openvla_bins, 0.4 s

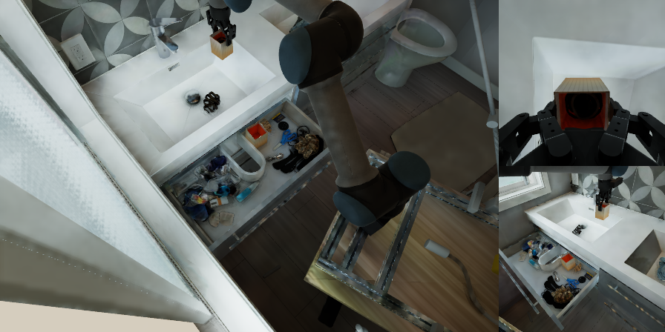R -107 -504 1254, -2 46 89, 72 62 -30, 62. Camera 983, 2 -45 -89

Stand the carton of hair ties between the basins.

189 86 156 128 132 136 150
